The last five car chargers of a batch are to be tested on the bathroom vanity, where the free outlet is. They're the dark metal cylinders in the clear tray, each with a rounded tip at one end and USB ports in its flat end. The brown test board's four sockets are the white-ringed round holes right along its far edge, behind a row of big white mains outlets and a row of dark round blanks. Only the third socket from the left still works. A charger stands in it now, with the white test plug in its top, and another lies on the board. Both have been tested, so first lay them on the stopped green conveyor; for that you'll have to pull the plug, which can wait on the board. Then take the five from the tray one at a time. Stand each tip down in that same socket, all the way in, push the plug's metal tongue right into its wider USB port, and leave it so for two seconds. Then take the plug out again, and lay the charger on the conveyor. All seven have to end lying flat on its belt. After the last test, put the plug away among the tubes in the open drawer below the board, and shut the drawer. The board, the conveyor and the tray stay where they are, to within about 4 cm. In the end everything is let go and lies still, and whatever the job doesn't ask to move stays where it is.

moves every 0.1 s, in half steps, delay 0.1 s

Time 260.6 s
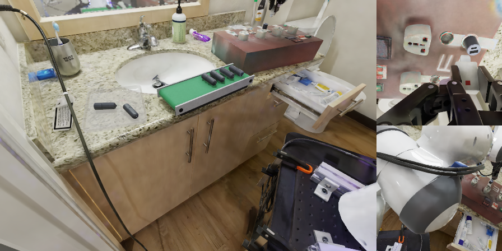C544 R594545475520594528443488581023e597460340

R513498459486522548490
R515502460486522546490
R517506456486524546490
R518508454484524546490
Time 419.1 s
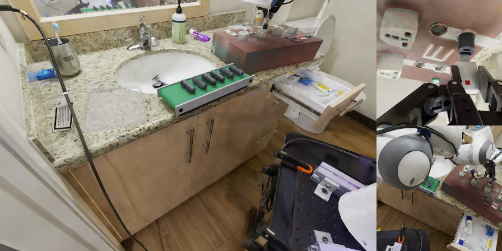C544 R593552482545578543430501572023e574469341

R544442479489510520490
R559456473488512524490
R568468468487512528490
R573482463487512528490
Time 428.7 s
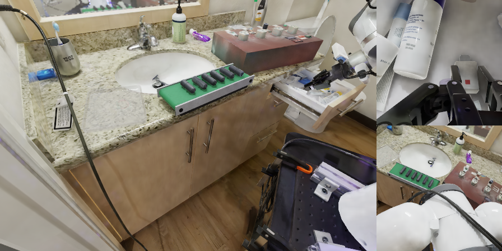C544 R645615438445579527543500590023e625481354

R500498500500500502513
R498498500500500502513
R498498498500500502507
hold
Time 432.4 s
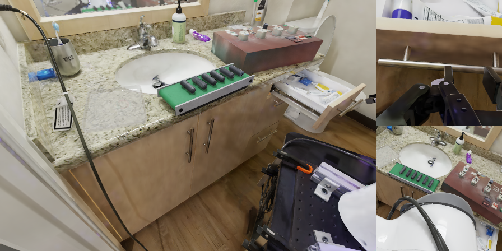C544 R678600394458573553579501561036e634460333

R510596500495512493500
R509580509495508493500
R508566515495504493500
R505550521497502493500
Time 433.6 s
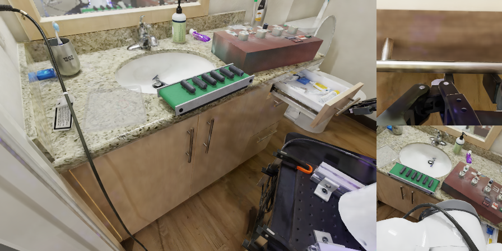C544 R672617403461573556582501557036e636471342

R465510563493502495500
R463510569493502495500
R460510573493504495500
R460510574493504495500
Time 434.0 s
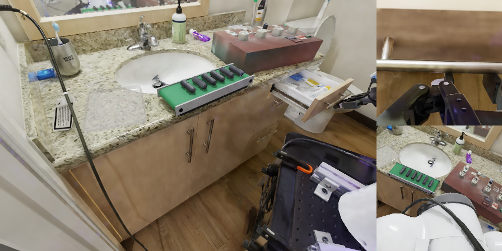C544 R666617411460573556582500557036e633471345

R460510573493504495500
R460510573493504495500
R460510573495504495500
R460510573495504495500
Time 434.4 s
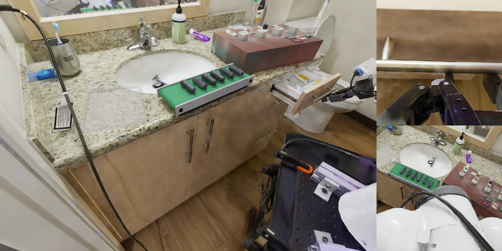C544 R659617422461573556582501557036e629473347

R460510573495504495500
R462510573493504495500
R459508576495504495500
R454504586
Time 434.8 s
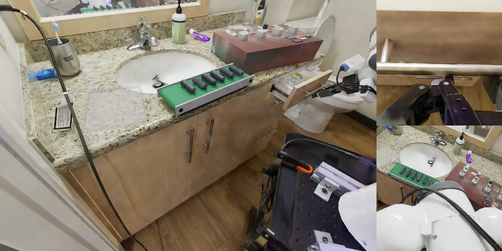C544 R653618430462574555582501557036e625475350

R446496597
R444492598
R446492597
R459492576
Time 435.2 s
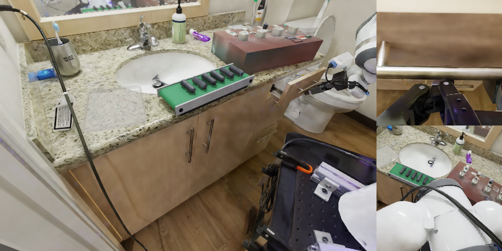C544 R647619438462575554582501557036e623478353

R469492564
R480494549
R493502529497504495500
R498510522495504495500
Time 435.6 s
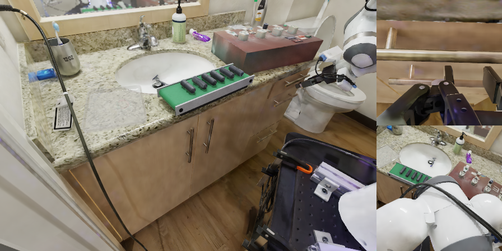C544 R641617448460573555582501558036e620479354

R499516516495504493500
R497516516495504493500
R495516517493504493500
R495516517493506493500
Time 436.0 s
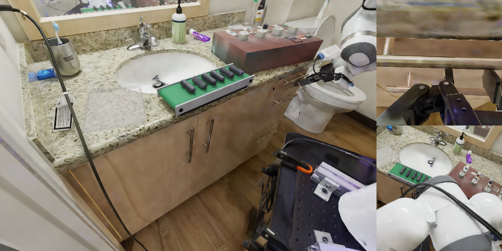C544 R640617450460573555582501558036e619480355

R497514516493504493500
R497512516495504493500
R497510516495504493500
R498508514495504493500
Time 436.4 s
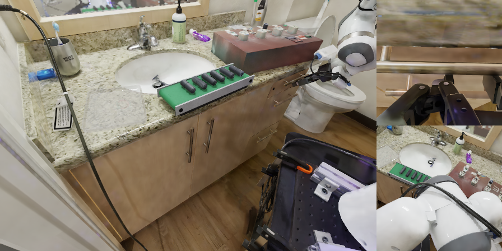C544 R639618451460573555582501557036e619481356

R498506514495504495500
R498506512497502495500
R498504512497502495500
R498504512497502495500
R498504510497502495500
R498504510497502495500
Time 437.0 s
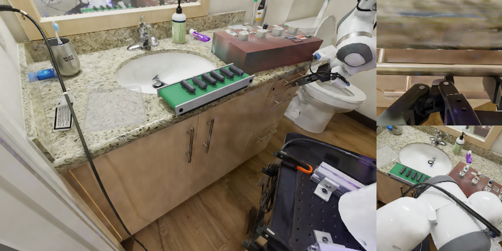C544 R639618452461574555582501557036e618482356

R499502508
R499500506
R499496506
R499494504
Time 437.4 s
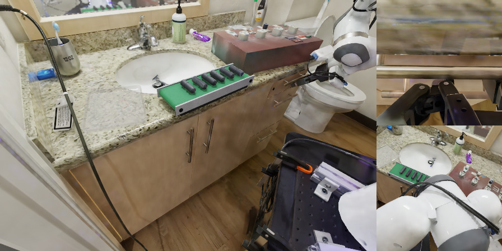C544 R639619453463575554583500556036e617482357

R499494504
R499494504
R499494504
R499494504
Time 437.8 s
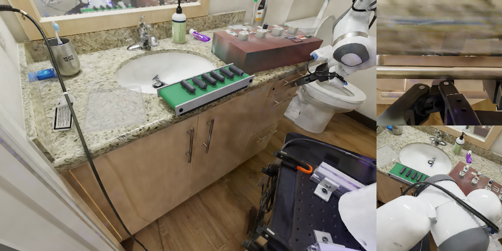C544 R639619453463576554583500556036e617482356

R499494504
R499494504
R499494504
R499494504
R515484482
R529472460
R540458442500500500500
R541450424498498500500
R529436420491492494500
R515430419485488492500
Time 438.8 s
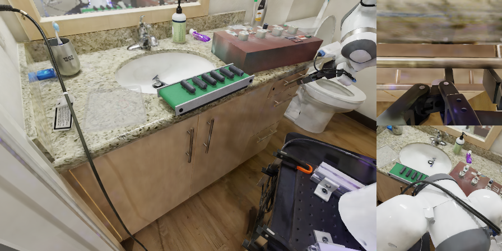C544 R645614451465576555583498556036e617479354

R501420431478484486500
R490418438474484484500
R485420443471482479510
R485422445471482479510
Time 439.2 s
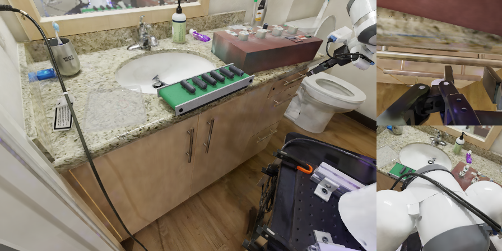C544 R648600449467583546578497562037e615470349

R487426445469482477508
R489428445471482479500
R490430448471482479500
R490430450471482481500
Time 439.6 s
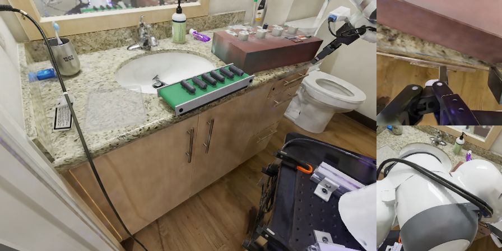C544 R645585448475592532572496569047e608463344

R491430456471482481500
R492430464471482479500
R491430470473480479500
R488430474473478477500
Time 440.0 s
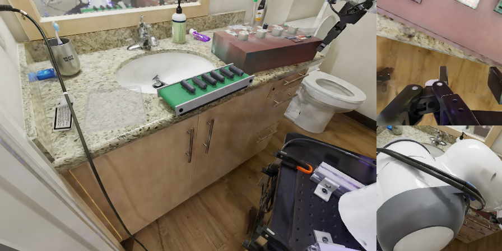C544 R643571447485597518565496575047e603458339

R487432478475478478500
R485432481476478476500
R482432483478478476500
R482434485478476476500
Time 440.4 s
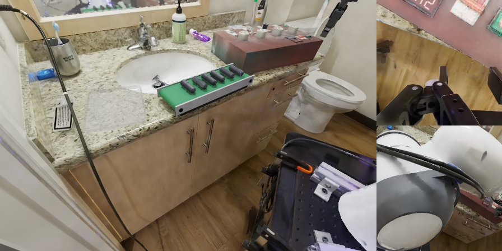C544 R640557448497600508557496582047e599457337

R480436489476476476500
R479438493476476476500
R476440498476476474500
R477446502476476472500
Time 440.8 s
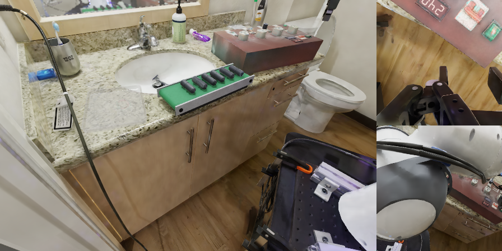C544 R634543450509600500547496588047e595456336

R474454510478474472500
R471460516478474470500
R468466523480474470500
R463470526480472470500
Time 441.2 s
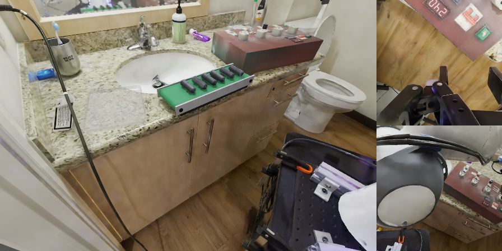C544 R627531453523597496537495593047e591458337

R460478532482470471500
R456484533481470469500
R453496537480468470500
R451504541480466470500
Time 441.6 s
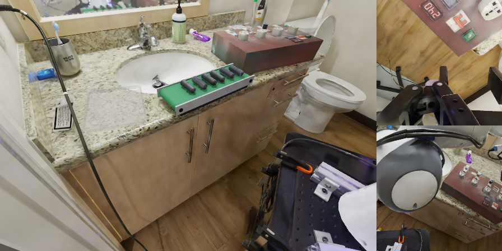C544 R617523458537593496526494596047e586463341

R450518545482464471500
R450528547482464473500
R450542547482464473500
R452552545484462473500
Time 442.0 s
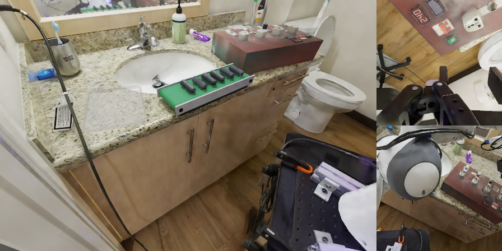C544 R606521465550586501511493599047e580471345

R458564544484462475500
R460574544486460475500
R468584546487458478500
R473592544489458480500
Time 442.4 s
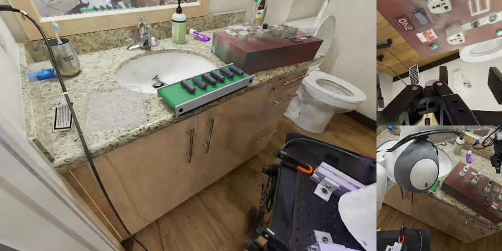C544 R595526472560579508495494600047e574478348

R482602538489458482500
R489610529488456484500
R497618518488456486500
R505622509486456488500
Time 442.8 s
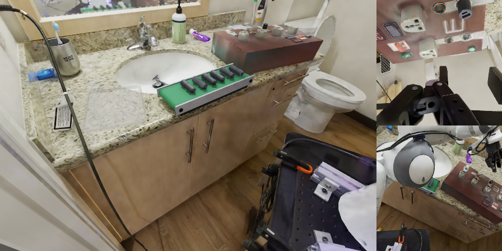C544 R588536480565573521477493597047e569482348

R512620498485458490500
R520612491485462490500
R525594486485470493500
R531580483485476495500
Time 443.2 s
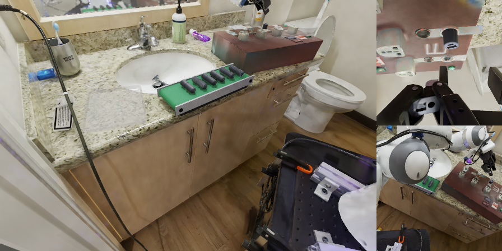C544 R586549484564569533460493592047e566482346

R535566483485482495500
R537560484485484495500
R535552483485486495500
R535548485485488495500
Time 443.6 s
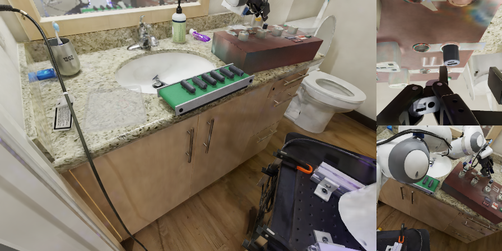C544 R587555484563568536455494589047e565482346

R536546488485490495500
R540548490486490496500
R542550493486490496500
R543552495486490496500
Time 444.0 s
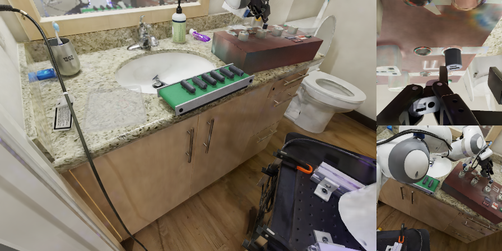C544 R588557484563568537455494589047e565482346

R541550495486490496500
R537544494486490496500
R534540491486490498500
R532538491486492498500
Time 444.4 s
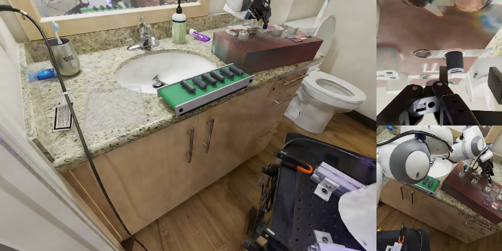C544 R589558485563568537454494589047e566483346

R530538489484492497500
R530538489484492497500
R524534490488492498500
R513526494492494499500
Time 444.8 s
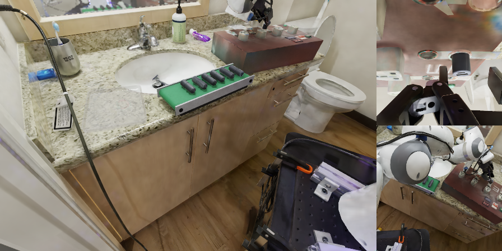C544 R592561484563569536453498588047e566483347

R503516494494496501500
R496504497
R494498499
R496494499
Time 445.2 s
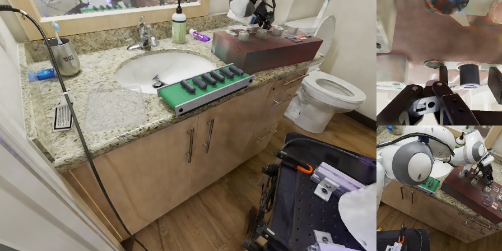C544 R594564484563570535451501587047e567483347

R498494500
R498494500
R498494500
R498494500
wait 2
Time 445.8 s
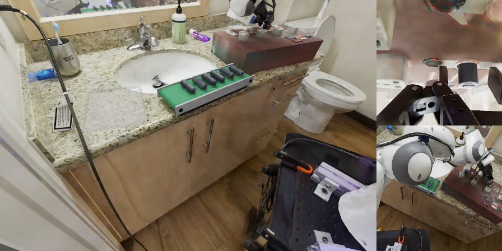C544 R593563484562570535450500587047e567483347

hold
hold
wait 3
R502502498500502500460
R500502498500502498460
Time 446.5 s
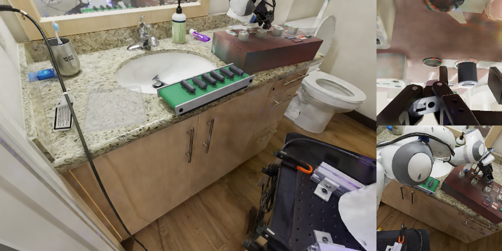C544 R593563484562570535451500587045e567483347

R500502498500500498460
R500500498500500498465
R500500498500500498475
R500500498500500498479
